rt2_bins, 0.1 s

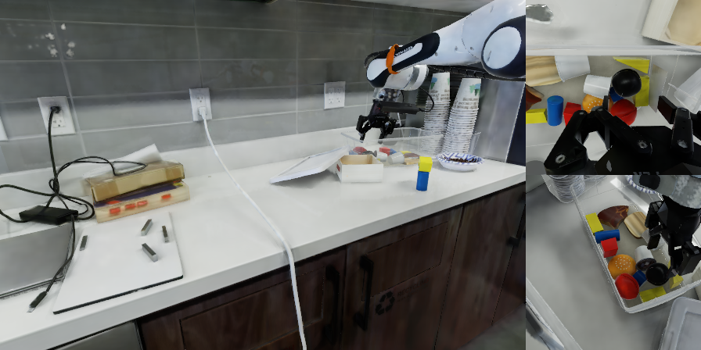R 813 -230 89, 21 6 -97, 33 94 13, 75. Camera 43 627 329, 85 -42 -32, -45 -89 -4

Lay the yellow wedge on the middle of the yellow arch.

0 127 129 127 130 129 128 41
